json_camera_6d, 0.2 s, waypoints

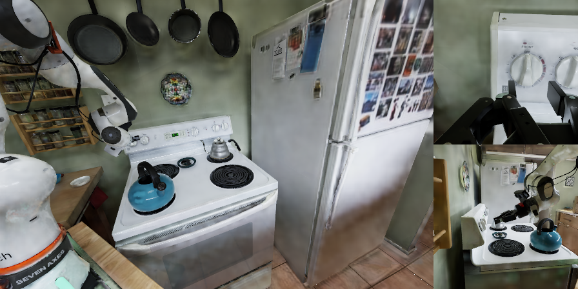R -520 -20 959, -32 5 95, 92 -21 32, 42. Camera 502, -8 -93 -37
{"arm": {"position": [-0.520, -0.020, 0.959], "rotation": [-0.213, -0.977, -0.023, 0.924, -0.209, 0.319], "gripper": 0.042}}

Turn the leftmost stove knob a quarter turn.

{"arm": {"position": [-0.528, -0.018, 0.998], "rotation": [-0.210, -0.977, -0.028, 0.927, -0.208, 0.313], "gripper": 0.042}}
